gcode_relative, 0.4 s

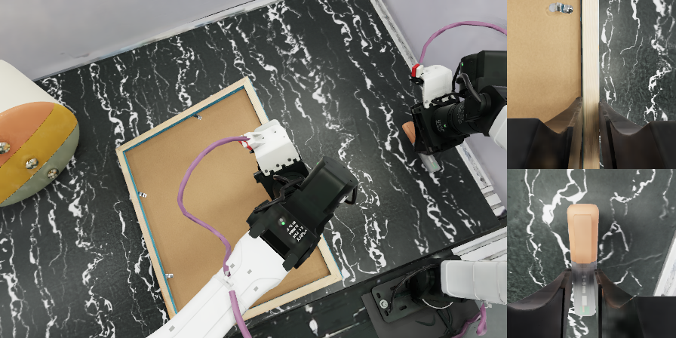R 266 -424 61, 31 1 -95, 3 -100 0, 21. L 295 -122 121, 76 -16 -63, 3 -96 28, 15. Camera 142 2 757, 27 -10 -96, -35 -94 0

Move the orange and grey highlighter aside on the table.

T1 G91 G1 X-32.6 Y-22.7 Z-17.3 A-0.8 B-1.6 C-2.9 S0.0
T2 G91 G1 X-0.6 Y-3.6 Z-5.9 A0.5 B0.1 C-0.3 S0.0
